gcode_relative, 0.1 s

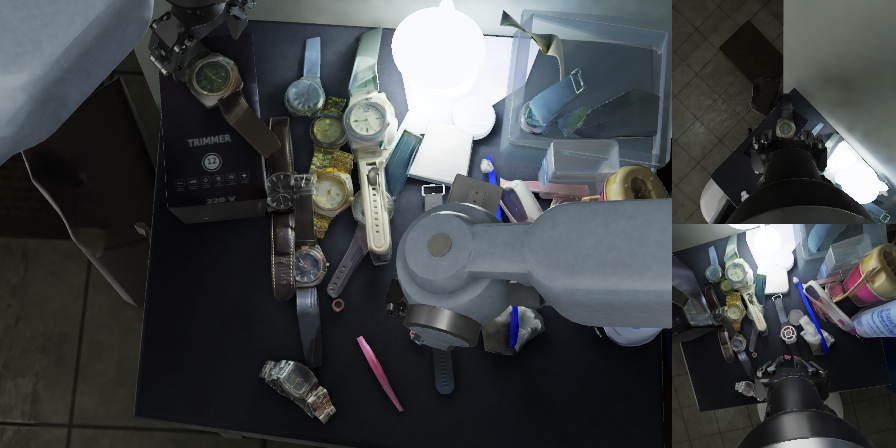R 337 -60 48, 6 1 -100, -32 -95 -3, 25. L 600 162 145, 7 6 -100, 66 -75 0, 70. Camera 115 36 1101, 30 0 -95, -1 -100 0

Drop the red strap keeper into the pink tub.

T1 G91 G1 X-2.4 Y2.3 Z-1.4 A0.3 B0.7 C-1.6 S23.6
T2 G91 G1 X0.2 Y-0.2 Z0.4 A0.0 B0.0 C0.0 S70.3
